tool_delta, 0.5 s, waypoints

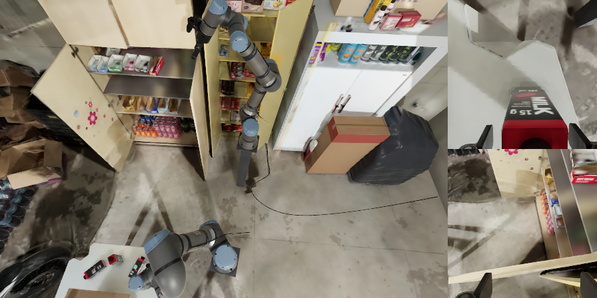R -160 810 1071, -45 89 12, 22 -2 97, 88. L -449 1632 -34, 0 100 -1, 92 0 -40, 77. Camera 1725, 0 87 49, 100 0 0

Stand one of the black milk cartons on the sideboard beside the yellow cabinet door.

L501501500500500500459
